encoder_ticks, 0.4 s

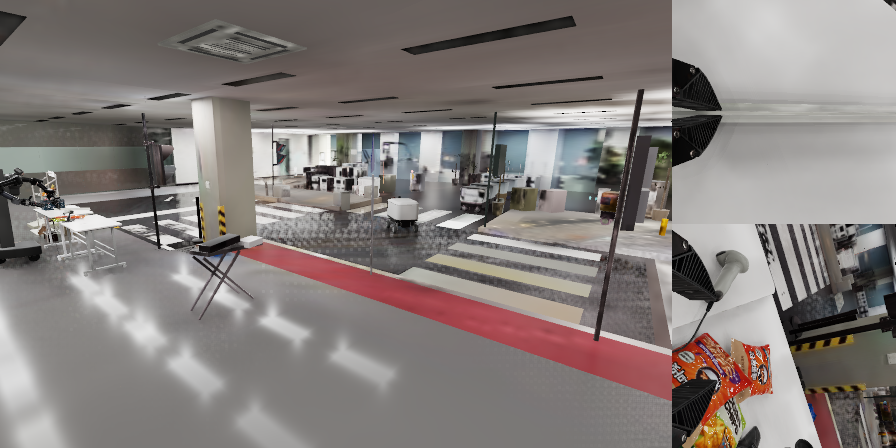R joints 69 -21 -30 -112 -59 -17 9, 201 -564 198, 90 -27 -34, -35 -92 -19, 72. L joints -85 15 -125 -72 100 35 25, 531 86 35, 39 -2 -92, -71 -65 -29, 4. Camera -1186 -7449 1100, 77 60 -22, 62 -79 0
2835,1803,1702,772,1373,1849,2152,72,1082,2224,628,1229,3188,2442,2327,4

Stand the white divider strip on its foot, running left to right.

2802,1815,1786,750,1754,1767,1997,65,1065,2169,543,1338,2958,2392,2093,0
